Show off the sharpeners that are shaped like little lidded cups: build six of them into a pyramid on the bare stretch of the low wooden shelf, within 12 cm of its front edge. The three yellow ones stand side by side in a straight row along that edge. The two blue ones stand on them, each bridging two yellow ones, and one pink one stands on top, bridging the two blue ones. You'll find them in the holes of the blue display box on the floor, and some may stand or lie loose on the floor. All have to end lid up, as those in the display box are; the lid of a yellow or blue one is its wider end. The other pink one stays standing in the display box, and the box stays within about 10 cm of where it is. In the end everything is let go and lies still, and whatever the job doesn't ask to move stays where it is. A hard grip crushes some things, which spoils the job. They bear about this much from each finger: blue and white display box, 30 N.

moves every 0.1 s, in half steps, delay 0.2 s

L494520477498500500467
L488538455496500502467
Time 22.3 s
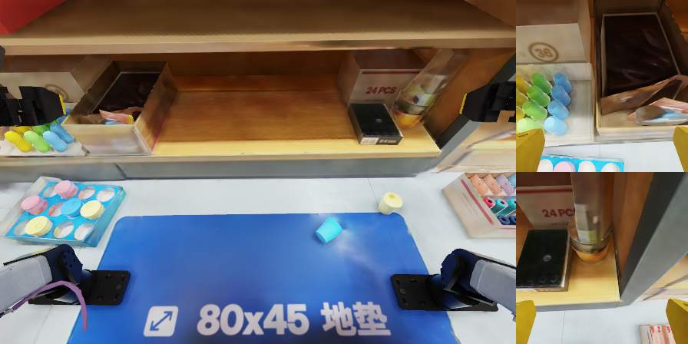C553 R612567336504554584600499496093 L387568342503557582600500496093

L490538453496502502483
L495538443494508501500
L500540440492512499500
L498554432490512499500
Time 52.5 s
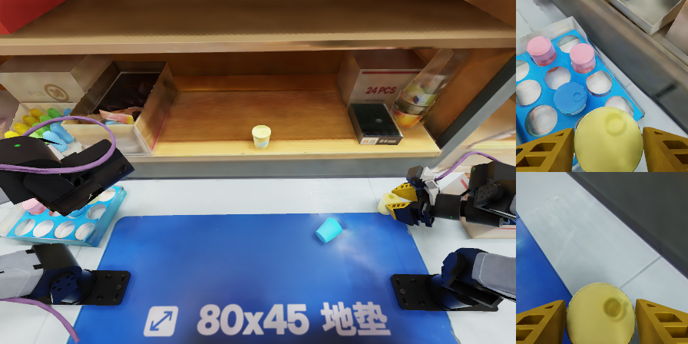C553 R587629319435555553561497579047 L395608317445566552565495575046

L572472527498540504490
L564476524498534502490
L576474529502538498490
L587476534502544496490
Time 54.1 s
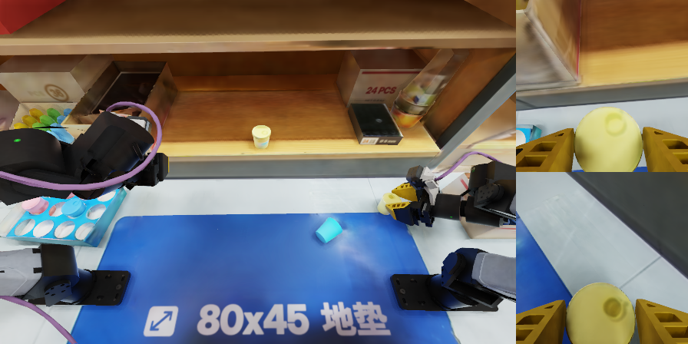C553 R587629319435555553561497579047 L436600331502568574599506491046

L635450537506564480490
L635446535508564479490
L612448526508552479490
L604450524508548477490
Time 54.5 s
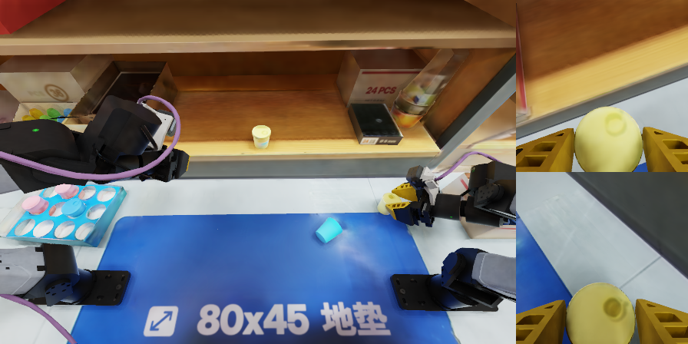C553 R587629319435555553561497579047 L449599335521570568593506465046

L598450523508544477490
L596450527508540477490
L590450524508536477490
L582450524508532477490
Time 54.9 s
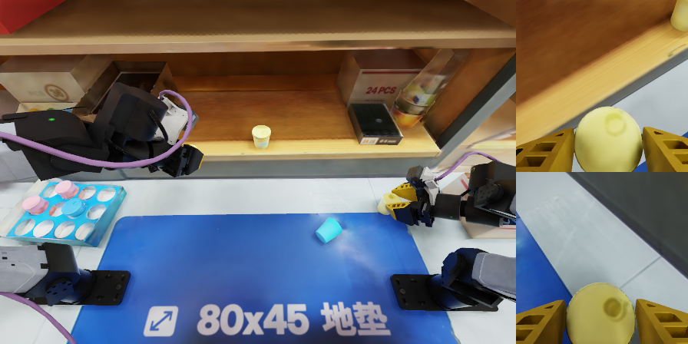C553 R587629319435555553561497579047 L458598338534571562585505448046

L576450523508528477490
L570452523510524477490
L568452522510524477490
L566454522508522477490
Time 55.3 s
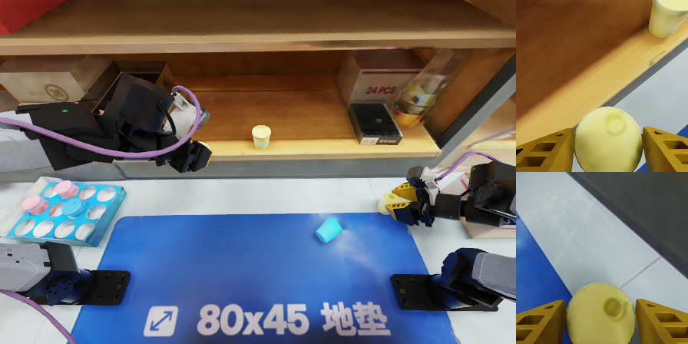C553 R587629319435555553561497579047 L464598339540571557579505439046

L566452524508522477490
L562452522510518477490
L556452519510516477490
L553452517510514477490
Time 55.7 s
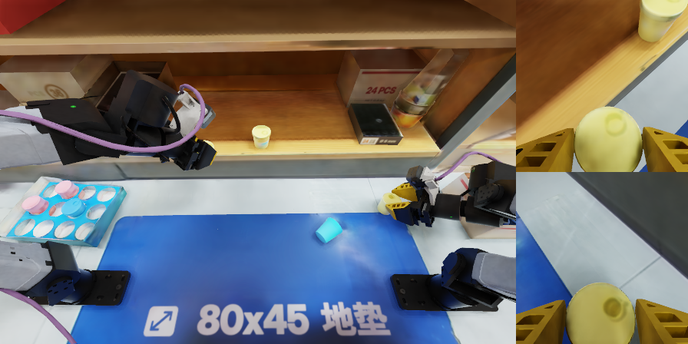C553 R587629319435555553561497579047 L467598341544572554575504434046

L551452517508512477490
L549452517508510477490
L549454519508508477490
L541458516508508479490
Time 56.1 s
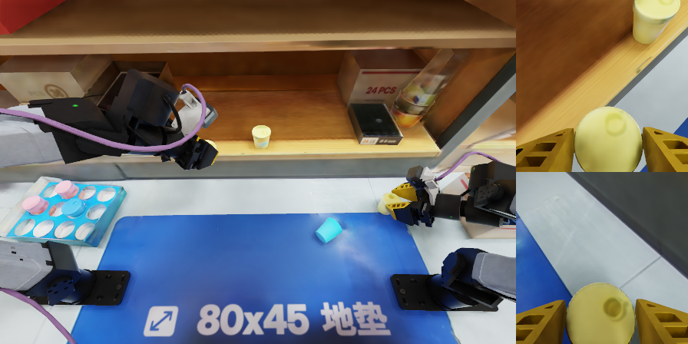C553 R587629319435555553561497579047 L468597341546571553573504432046

L529468513507506485490
L519478508505504488490
L512488505505502494490
L506494503
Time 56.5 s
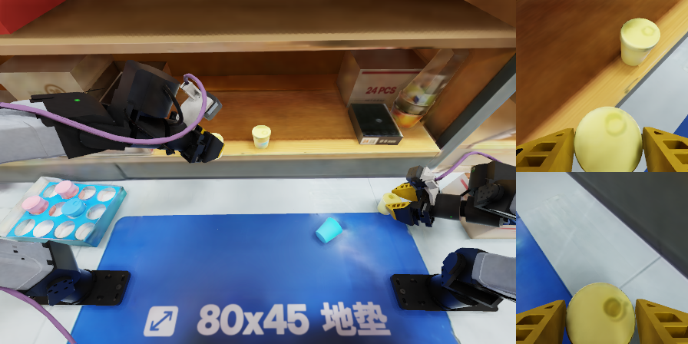C553 R587629319435555553561497579047 L473593343553566553571500430046

hold
hold
hold
L520502520
